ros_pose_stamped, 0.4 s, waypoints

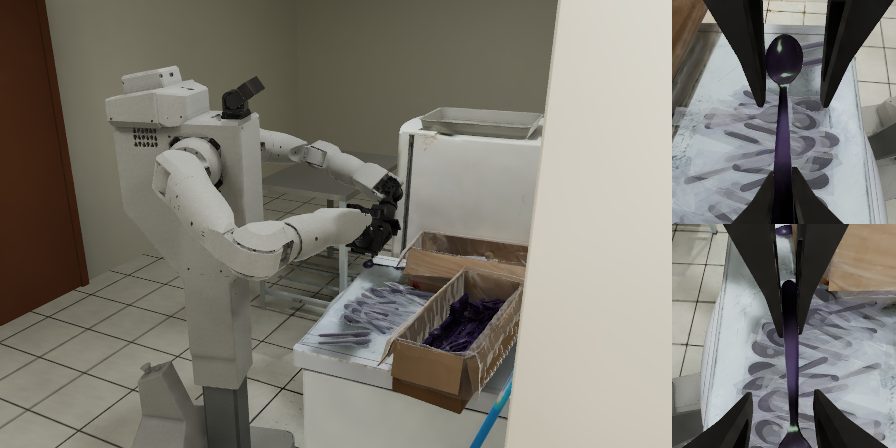R 492 28 211, 13 67 -73, 98 -21 -1, 37. L 510 87 204, -12 -71 -69, -98 18 -1, 10. Base. Head 6 55. Camera 685 -1646 917, -17 92 -34, 98 18 0
right_pose: {position: {x: 0.4923, y: 0.0279, z: 0.2109}, orientation: {x: -0.726, y: -0.583, z: -0.280, w: 0.234}}
right_gripper: {position: 0.0372}
left_pose: {position: {x: 0.5095, y: 0.0871, z: 0.2036}, orientation: {x: 0.588, y: -0.707, z: 0.255, w: 0.300}}
left_gripper: {position: 0.0095}
base: {forward: 0.0000, left: 0.0000, turn_left: 0.000}
head: {pan: 0.100, tilt: 0.956}

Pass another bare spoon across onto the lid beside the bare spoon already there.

right_pose: {position: {x: 0.4938, y: 0.0050, z: 0.2325}, orientation: {x: -0.727, y: -0.580, z: -0.286, w: 0.230}}
right_gripper: {position: 0.0382}
left_pose: {position: {x: 0.4818, y: 0.1221, z: 0.1941}, orientation: {x: 0.638, y: -0.661, z: 0.272, w: 0.285}}
left_gripper: {position: 0.0000}
base: {forward: 0.0000, left: 0.0000, turn_left: -0.003}
head: {pan: 0.100, tilt: 0.959}
